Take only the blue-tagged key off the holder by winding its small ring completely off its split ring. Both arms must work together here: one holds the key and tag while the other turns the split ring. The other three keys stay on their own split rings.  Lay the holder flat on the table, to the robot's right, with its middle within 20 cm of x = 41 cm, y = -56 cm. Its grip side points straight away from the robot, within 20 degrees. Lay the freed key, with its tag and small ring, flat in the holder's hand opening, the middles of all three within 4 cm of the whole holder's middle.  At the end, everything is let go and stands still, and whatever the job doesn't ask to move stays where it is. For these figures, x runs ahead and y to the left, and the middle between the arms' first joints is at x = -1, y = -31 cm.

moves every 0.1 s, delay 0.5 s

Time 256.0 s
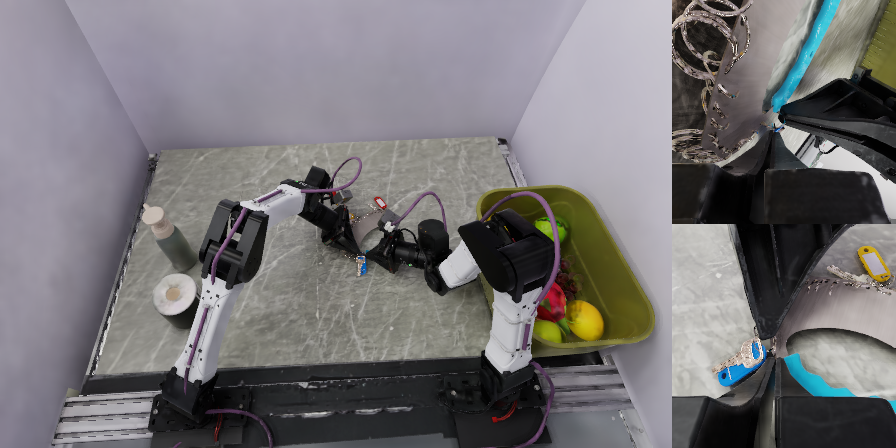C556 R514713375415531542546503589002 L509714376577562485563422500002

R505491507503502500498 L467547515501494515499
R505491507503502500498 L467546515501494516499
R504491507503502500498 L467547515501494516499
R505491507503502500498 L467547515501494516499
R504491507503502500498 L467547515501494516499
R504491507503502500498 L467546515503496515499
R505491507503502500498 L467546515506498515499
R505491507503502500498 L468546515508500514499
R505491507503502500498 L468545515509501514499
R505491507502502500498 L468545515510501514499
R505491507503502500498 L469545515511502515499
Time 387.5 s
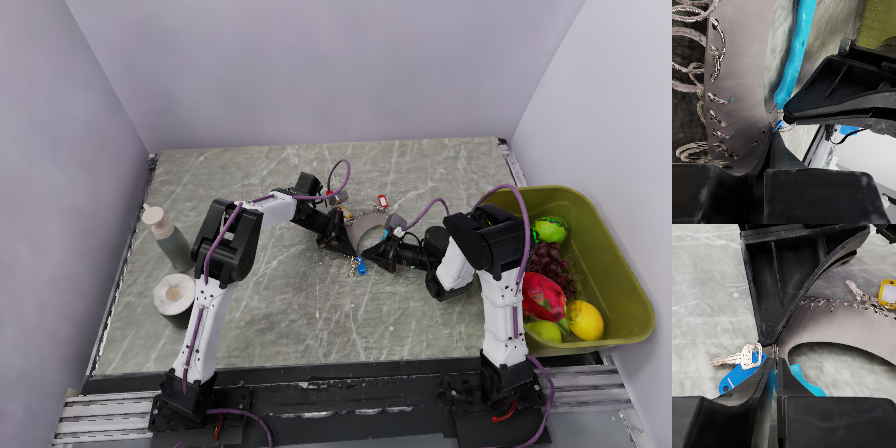C556 R511711375407512535535502594003 L506715375584552486551415488002

R500502501 L500495500
R501502501 L500496500
R501503501 L500496500
R501503501 L500497500
R501503501 L500497500
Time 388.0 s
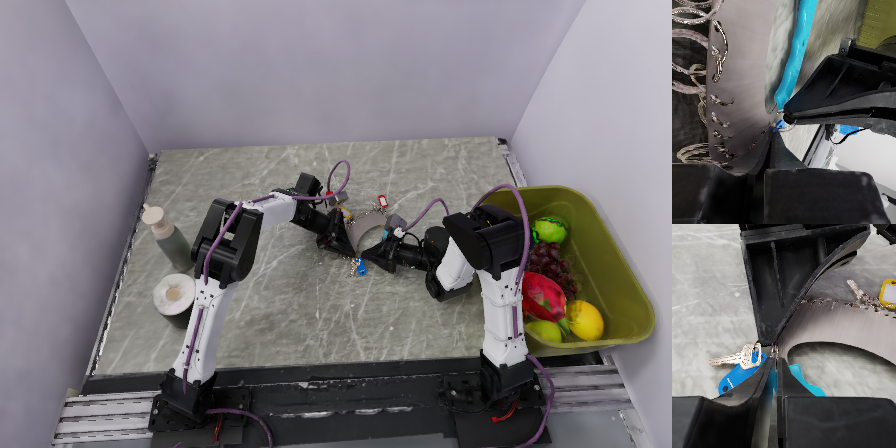C556 R511711374407512535535502594003 L506715375584553486551415488002

R501503501 L501497500
R501503501 L500497500
R501503501 L501497500
R501503501 L501497500
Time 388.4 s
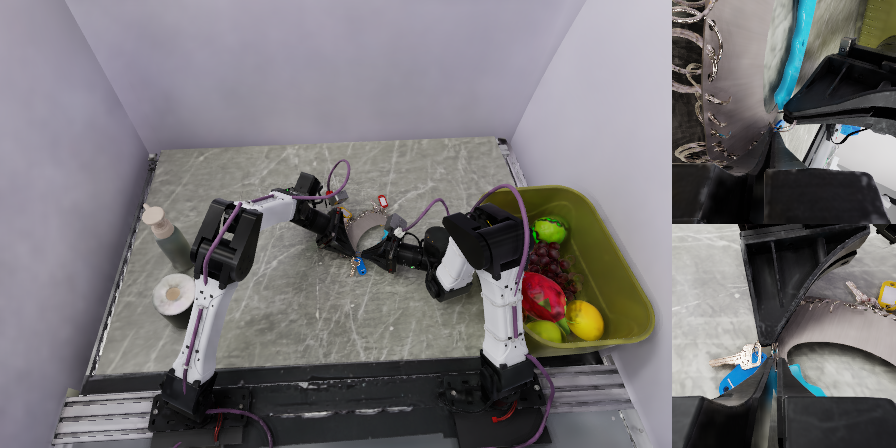C556 R511711375407511535535501594003 L506715375584553487551415487002

R501503501 L501497500
R501503501 L501497500
R501503500 L501497500
R500503500 L501497500
R500503500 L500497500
R500503500 L500498500
R500502500 L501497500
R500502499 L501497500
R500502499 L501497500
R500502499 L501498500
R500502499 L501498500
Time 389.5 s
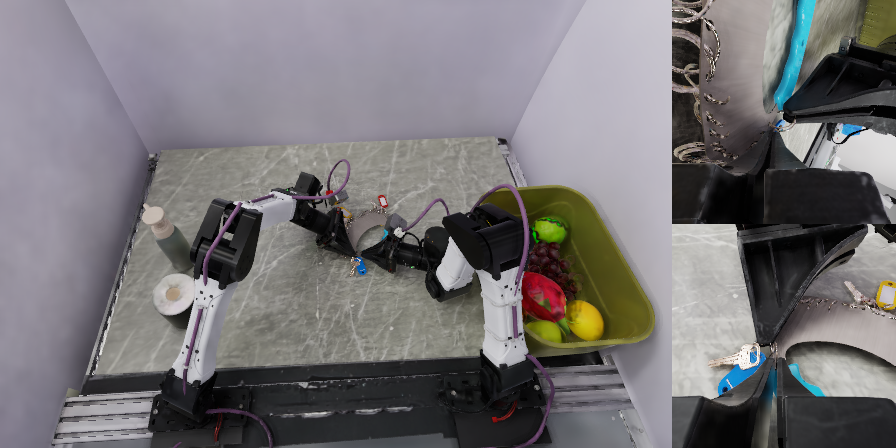C556 R511711375407511535536501593003 L506715375584553487551415486002

R500502499 L501498500
R500502499 L502498501
R500502499 L502498500
R500502499 L502498501
R500502499499500499514 L502498501
R500501499499500499510 L502498501
R499501497499499500507 L502498501
R498500495498497501500 L503497503
R498500495498497501500 L503497503
R498500495498497501500 L503497504
R498500495499497501500 L503497504
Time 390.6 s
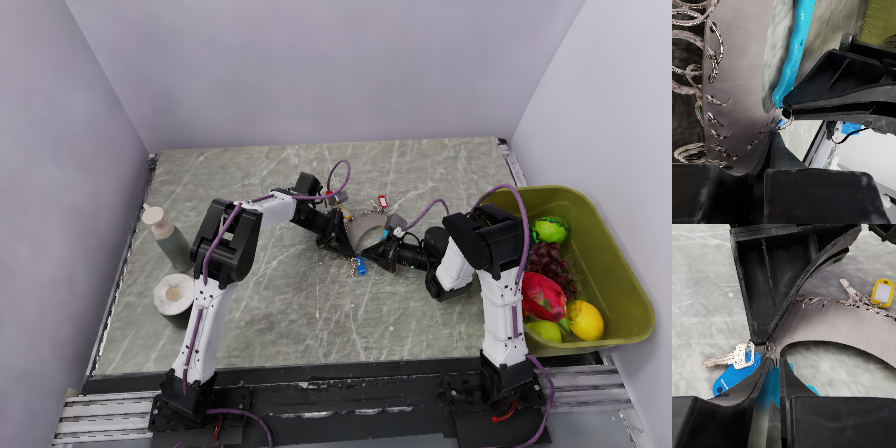C556 R512712376408512538539500592015 L506715374583553486552415488002

R498500496 L502497504
R497499496496498493500 L502497504
R496498496493498486500 L502497504
R495497497490499480500 L503498503
R494498498489499476500 L503498503501500497499
R494505496487499474500 L502498503
R499514491484499472500 L501499502
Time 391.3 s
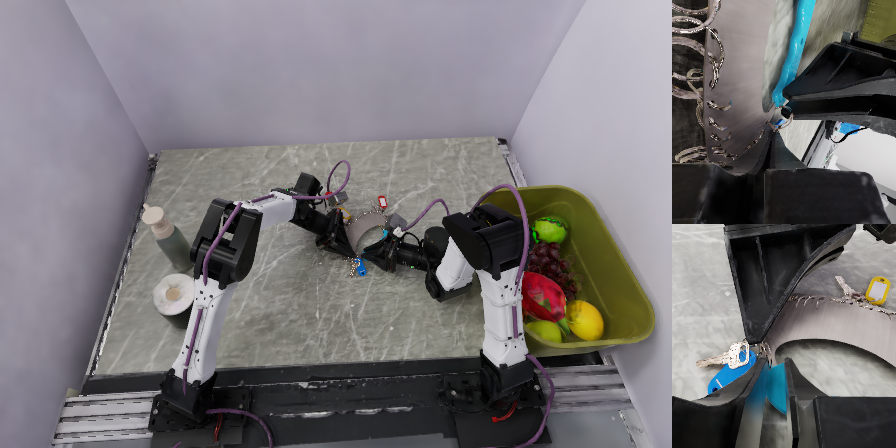C556 R512712376408513538538501592014 L506715374583553486552415488002

R503518488483500471500
R504516487484500471500
R503512488485499471500
R502508489486499471500
